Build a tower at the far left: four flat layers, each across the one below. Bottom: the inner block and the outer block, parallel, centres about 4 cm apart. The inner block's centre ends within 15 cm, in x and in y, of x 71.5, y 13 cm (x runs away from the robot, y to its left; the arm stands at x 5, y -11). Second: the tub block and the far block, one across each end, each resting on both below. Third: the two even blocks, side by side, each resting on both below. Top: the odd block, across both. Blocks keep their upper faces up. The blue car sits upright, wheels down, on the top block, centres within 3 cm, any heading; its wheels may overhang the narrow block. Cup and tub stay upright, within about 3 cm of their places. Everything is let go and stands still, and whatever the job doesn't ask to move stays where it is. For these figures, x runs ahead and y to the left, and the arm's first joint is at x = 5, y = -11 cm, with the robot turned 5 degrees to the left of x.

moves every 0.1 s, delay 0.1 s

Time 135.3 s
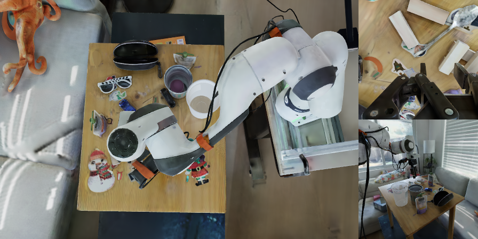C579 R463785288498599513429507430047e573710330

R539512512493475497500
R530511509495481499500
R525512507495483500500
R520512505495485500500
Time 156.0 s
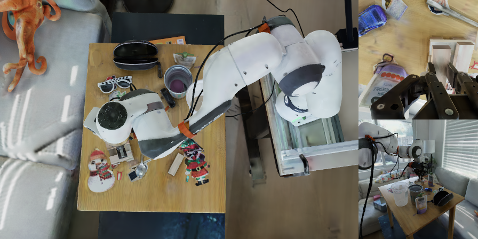C579 R445793289489599496530500405024e566715333

R493503498
R495502498
R497503498
R497501498
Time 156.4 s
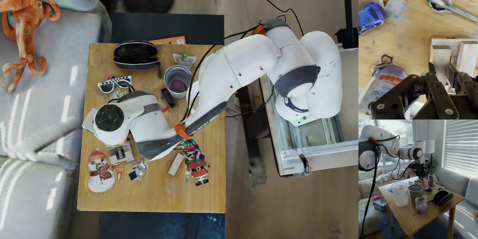C579 R445796289489599497529500404024e564717333

R497502498
R497503497499501503490
R496501498499501503490
R497501498499500503490
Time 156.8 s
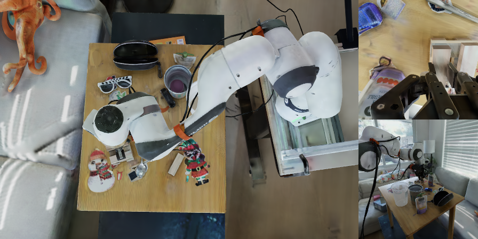C579 R445797288490599497528500404024e563717333

R498501498499500503490
R498499498499500503490
R498498499499500503490
R498497499499500503490
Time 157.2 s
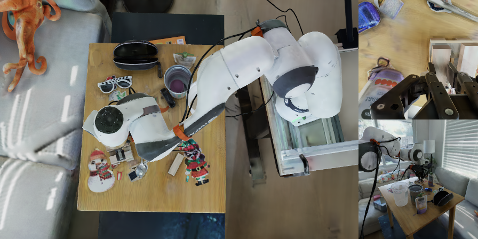C579 R445798288490599497528500404024e563717333

R498497499499500503490
R498497499499500503490
R499498500
R501497501
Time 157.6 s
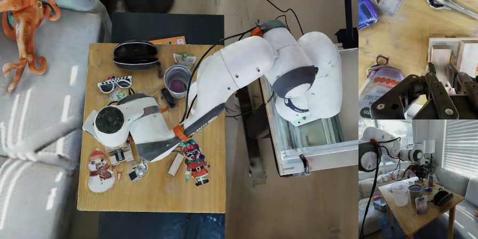C579 R444798287488599496528499404024e563717333

R502497502
R503497502
R503497502
R503498501
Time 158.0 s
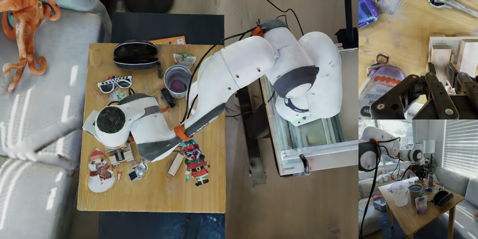C579 R444798288487599496528500404024e564717333

R502499501
hold
hold
hold
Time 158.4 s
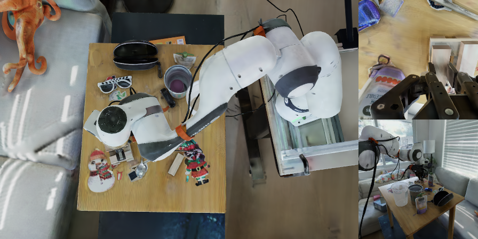C579 R444798288487599496528500404024e564716333

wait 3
R499500498
R500500498
R500503497
R500505497
R500506497
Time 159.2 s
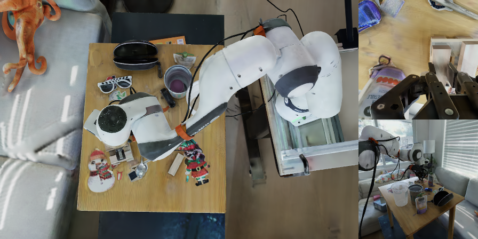C579 R444798288487599496528500404024e564716333

R499506498
R499505498
R499504498
R499503498500500500514
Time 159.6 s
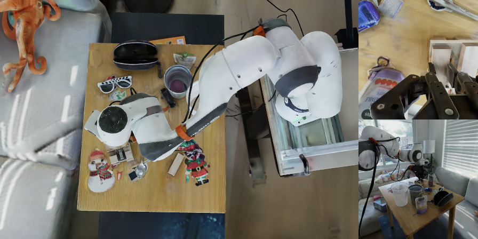C579 R444799288487599496528500404024e564716333

R498503498500500500507
R499502499500500500507
R499501499
R498499499
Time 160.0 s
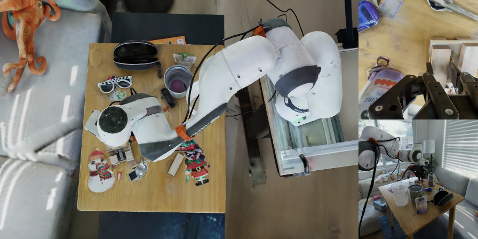C579 R444799288487599496528500404030e565716333

R498497499
R498493499
R498489499
R499482499
R500476499
R507470497501495498500
R515466496502490497500
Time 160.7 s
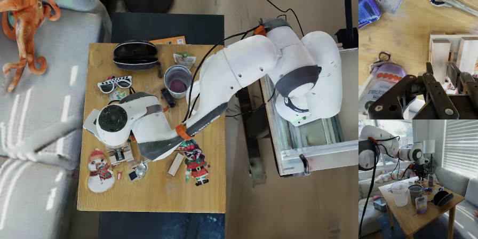C579 R443794288485599496528500404030e566715333

R527466492503485496517
R536468489504482496517
R544473488504481495514
R550479489504481495505
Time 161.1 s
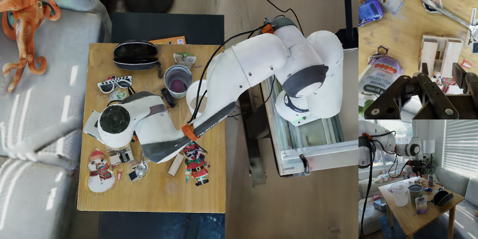C579 R448786285487599496539501408045e569713332

R554486491504481495500
R556491493504480496500
R556496494505480496500
R557500495505480496500
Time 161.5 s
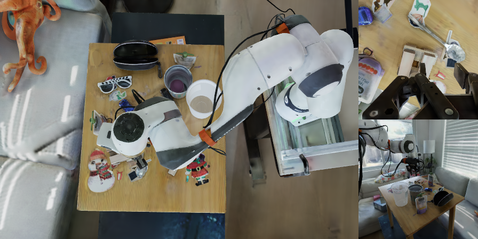C579 R461782279491599496555502416048e577708331

R556504495504480496500
R555507495504480496500
R552511495503480496500
R548513495503481497500
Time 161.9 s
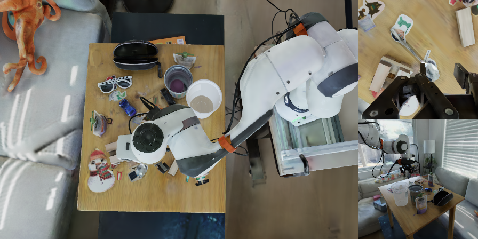C579 R476784275496600498569501428048e586704330

R535509497502486499500
R528509497501487500500
R523509497501488500500
R521509497501488500500
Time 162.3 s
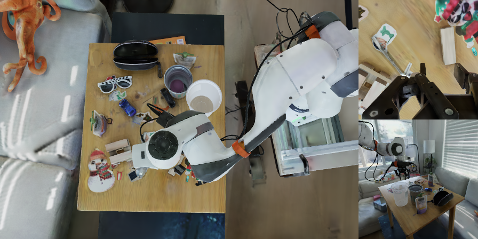C579 R487789273499600500579501438048e592701329

R519508496501489500500
R514504496500491500500
R511503497500492500500
R508502497500493500500
